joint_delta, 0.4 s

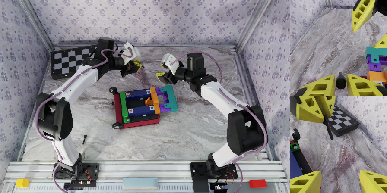R joints 18 90 62 0 -35 -30, 401 -76 217, 51 76 -39, 86 -47 21, 45. L joints -23 102 85 -19 40 32, 418 26 236, 34 -81 -47, -94 -33 -10, 11. Camera -170 -2 953, 50 0 -86, 0 -100 0

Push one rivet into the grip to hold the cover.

R449491576279529746501 L500500499500499500489
